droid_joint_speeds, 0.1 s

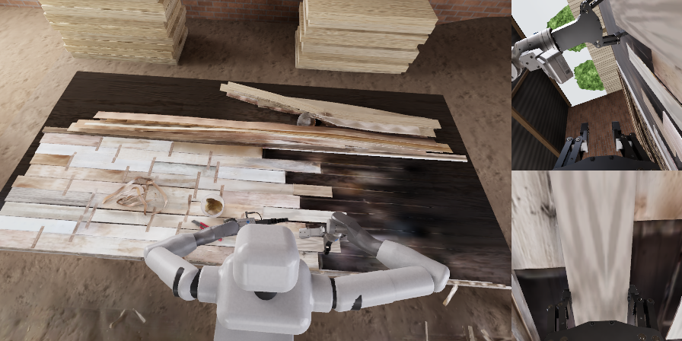R joints 83 78 -113 -126 3 49 58, 256 -294 29, 0 -4 -100, 100 1 0, 67. L joints -29 42 73 -99 71 -12 24, 328 -94 119, 20 -98 0, 30 6 -95, 30. Camera -95 41 1256, 51 1 -86, 7 -100 2

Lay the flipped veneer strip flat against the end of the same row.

[-0.05, -0.01, 0.00, 0.02, 0.03, 0.02, -0.10, 0.23, 0.00, 0.00, 0.00, 0.00, 0.00, 0.00, 0.00, 0.59]
